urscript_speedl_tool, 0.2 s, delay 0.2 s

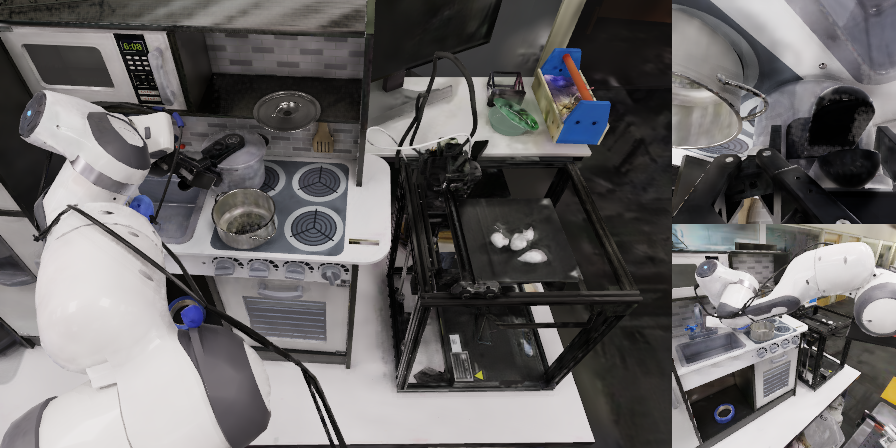R -255 658 681, 44 77 47, -73 0 68, 69. Camera 1249, 1 77 64, 100 -1 0

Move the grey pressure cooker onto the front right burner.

speedl(in_tool([0.002, -0.001, 0.001, 0.00, 0.00, 0.00]), a=5)
rq_move(56)
